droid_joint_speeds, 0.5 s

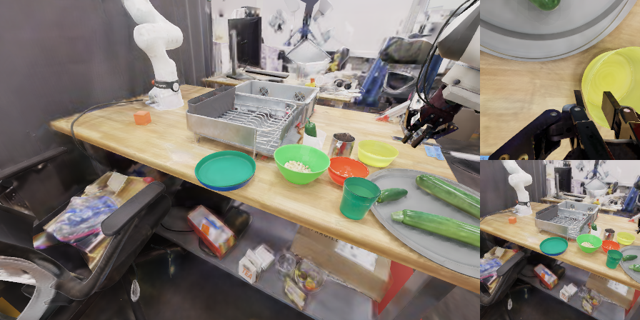R joints -30 33 2 -119 32 153 -9, 539 -251 93, 19 20 -96, 72 64 27, 26. Camera 263 485 390, 75 -38 -54, -45 -89 1

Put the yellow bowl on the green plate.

[-0.02, 0.00, 0.01, 0.00, -0.01, 0.00, 0.00, 0.70]
